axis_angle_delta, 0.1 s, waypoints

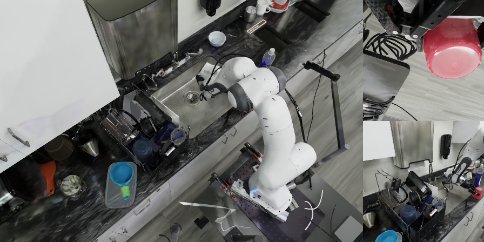R 357 -292 221, -81 -35 -46, 41 -91 -2, 67. Camera 49 510 1491, 34 -31 -89, -67 -74 0

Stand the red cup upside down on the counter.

position: 0.8 -0.2 -1.7; rotation: -0.80 0.56 0.20 2.1; gripper: 2.7
